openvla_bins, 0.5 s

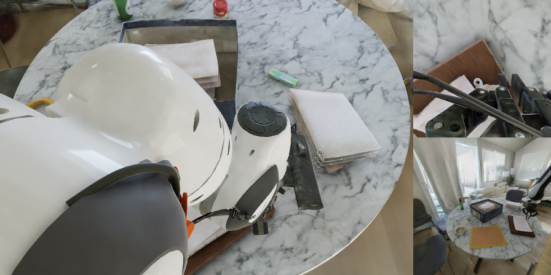R 99 163 860, 7 55 83, 6 83 -56, 14. Camera 869, -9 -55 -83

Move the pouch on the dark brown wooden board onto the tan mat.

128 128 128 128 128 128 42
